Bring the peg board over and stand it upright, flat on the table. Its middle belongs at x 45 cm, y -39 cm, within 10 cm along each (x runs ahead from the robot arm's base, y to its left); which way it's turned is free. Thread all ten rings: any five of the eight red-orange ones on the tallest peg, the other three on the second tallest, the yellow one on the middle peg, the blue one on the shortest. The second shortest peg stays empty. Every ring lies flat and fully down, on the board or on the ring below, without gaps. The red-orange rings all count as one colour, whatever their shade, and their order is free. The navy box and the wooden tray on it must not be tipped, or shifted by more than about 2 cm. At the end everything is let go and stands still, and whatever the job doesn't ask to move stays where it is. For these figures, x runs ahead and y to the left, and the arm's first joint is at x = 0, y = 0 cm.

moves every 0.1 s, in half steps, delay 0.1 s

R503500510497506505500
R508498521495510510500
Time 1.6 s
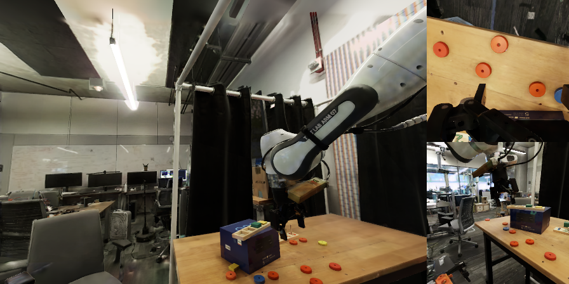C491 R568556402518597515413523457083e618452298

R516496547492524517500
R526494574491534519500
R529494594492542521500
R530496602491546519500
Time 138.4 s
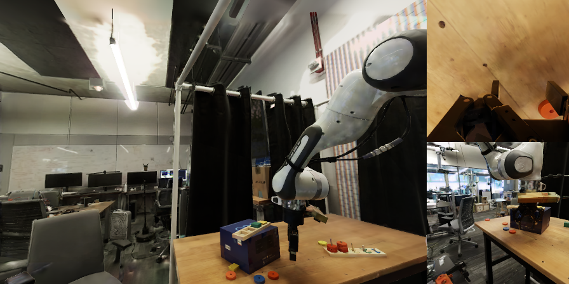C491 R570583424489599505464501407054e608452329

R440494472500512508500
R442494473500512506500
R447494476500510506500
R452494479502510506500
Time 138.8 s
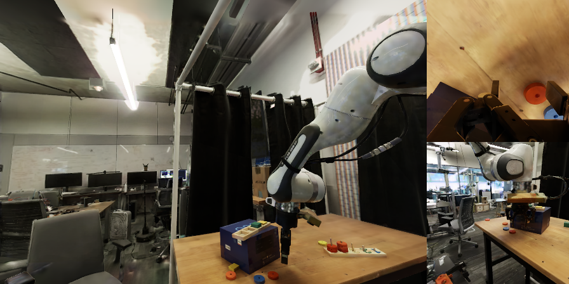C491 R562583420487599506461500408054e607452327

R461494482502508506500
R468494484501508504500
R471494487499506504500
R471492487499506504500
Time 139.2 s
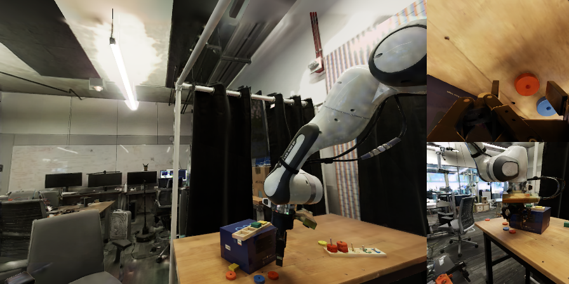C491 R558583419486599507459501409054e607452326

R471494487499506504500
R471494487501506504500
R474494489501506504500
R481494491499504504500
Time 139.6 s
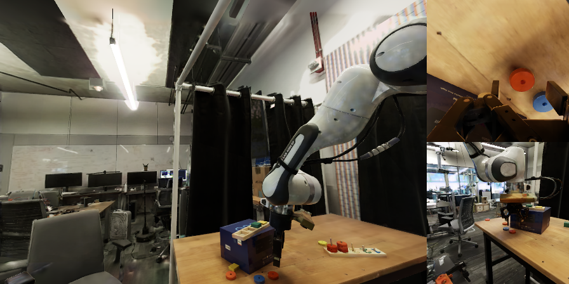C491 R556583417486599507458501409054e606452326

R486494494
R488494495
R488494495
R488494495
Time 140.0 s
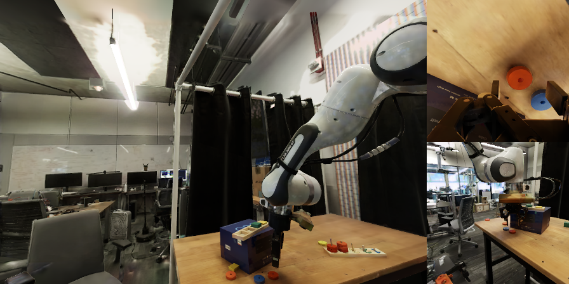C491 R555583417486599507457501410054e606452326

R491494496
R495494497
hold
hold
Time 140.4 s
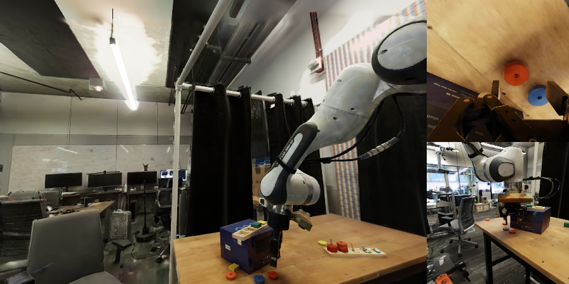C491 R553582416484598508456500410054e606452325

R504500501
R504502501
R504502501
hold
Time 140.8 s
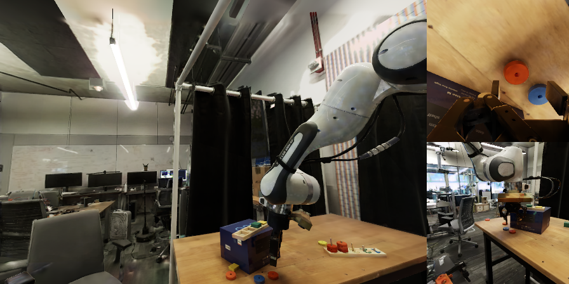C491 R553582417484598508456500410054e606452325

hold
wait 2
R500508500
R499516502
R497530503
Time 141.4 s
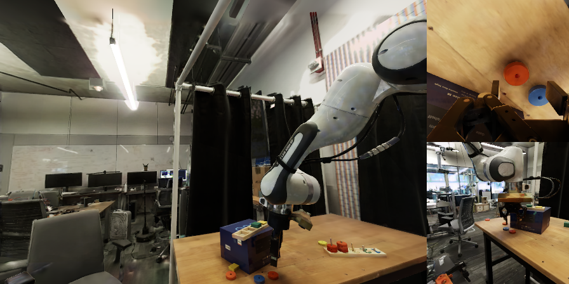C491 R554582416484598507456500410054e606452325

R493540506
R493542510
R492542515
R492538517
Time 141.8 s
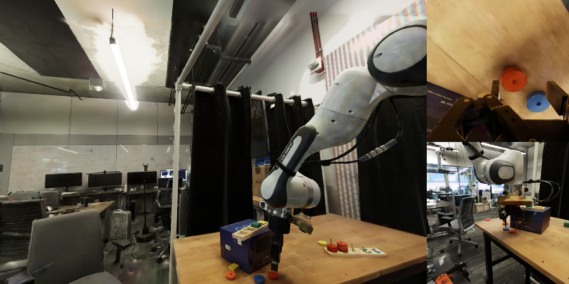C491 R553586415484599506456498410054e606452328

R492534517
R492532517
R492524517
R492522517
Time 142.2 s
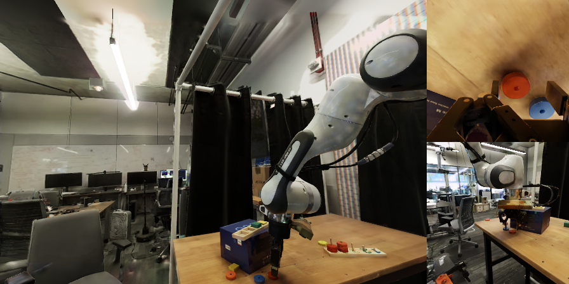C491 R553590416484599505456498410054e605453332

R492522517
R492520517
R492518517
R492514515
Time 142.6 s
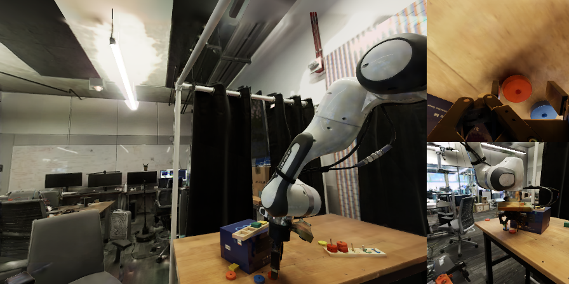C491 R553592416484599505457498410054e605453333

R492512515
R492510517
R492508517
R493508512
